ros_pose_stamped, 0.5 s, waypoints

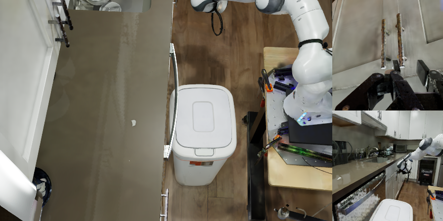R 538 -672 -206, 56 -42 -72, 60 80 0, 32. Camera 525 849 1403, 3 -45 -89, -100 -8 1
pose: {position: {x: 0.5378, y: -0.6716, z: -0.2055}, orientation: {x: 0.292, y: 0.879, z: -0.118, w: 0.357}}
gripper: {position: 0.0324}

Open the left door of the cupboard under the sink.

pose: {position: {x: 0.5600, y: -0.6915, z: -0.2273}, orientation: {x: 0.291, y: 0.870, z: -0.125, w: 0.379}}
